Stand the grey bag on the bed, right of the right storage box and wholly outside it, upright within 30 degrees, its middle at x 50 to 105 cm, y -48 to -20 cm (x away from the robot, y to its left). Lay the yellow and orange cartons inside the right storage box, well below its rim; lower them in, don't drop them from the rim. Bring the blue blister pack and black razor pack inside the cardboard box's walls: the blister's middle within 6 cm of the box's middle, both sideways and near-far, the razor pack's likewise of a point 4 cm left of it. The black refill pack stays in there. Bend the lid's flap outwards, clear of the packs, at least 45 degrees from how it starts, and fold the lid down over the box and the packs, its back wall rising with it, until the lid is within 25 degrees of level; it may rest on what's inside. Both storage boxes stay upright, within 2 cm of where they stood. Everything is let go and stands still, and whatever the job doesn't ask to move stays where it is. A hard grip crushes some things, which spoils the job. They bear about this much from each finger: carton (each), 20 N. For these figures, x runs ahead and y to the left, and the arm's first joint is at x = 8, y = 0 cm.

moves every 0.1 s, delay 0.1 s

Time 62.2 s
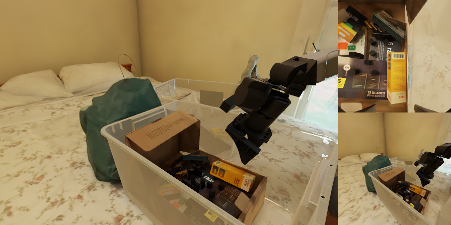C525 R558589359471592527566499575065

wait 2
R500498500
R494507504501500499500
R487516507502500498500
R482525511503500497500
R479531514504500496500
R479529515505499497500
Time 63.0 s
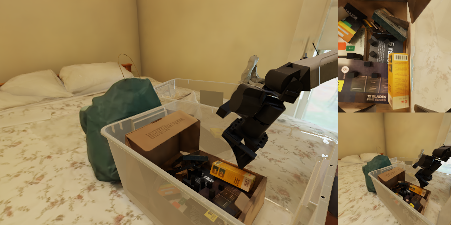C525 R556595359472592527565497576065

R480522516505500499500
R483516517505500499500
R487513516504501500500
R489512515504501501500
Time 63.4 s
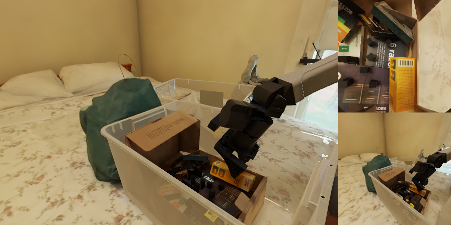C525 R552603360475592528564494577065

R493511514503501500500
R498514513503501498500
R501518513503501497500
R503518512503501496500
